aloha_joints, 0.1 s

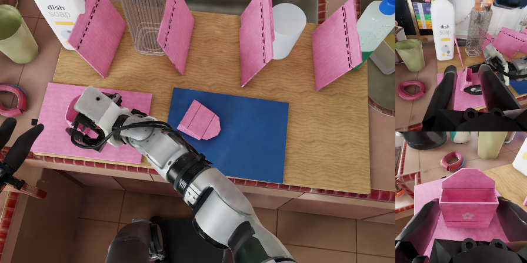R joints -54 8 37 56 21 10 18, 370 146 41, 50 76 -41, 83 -55 0, 67. L joints 4 34 30 -28 -34 44 -40, 301 205 154, 86 -47 -21, -46 -88 10, 30. Camera 91 -47 698, 32 -3 -95, -9 -100 0
[0.065, 0.589, 0.532, -0.493, -0.595, 0.775, -0.691, 0.40, -0.949, 0.145, 0.654, 0.981, 0.372, 0.166, 0.308, 0.88]

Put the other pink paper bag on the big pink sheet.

[0.065, 0.589, 0.532, -0.493, -0.595, 0.775, -0.691, 0.40, -0.925, 0.124, 0.656, 0.904, 0.375, 0.205, 0.300, 1.00]
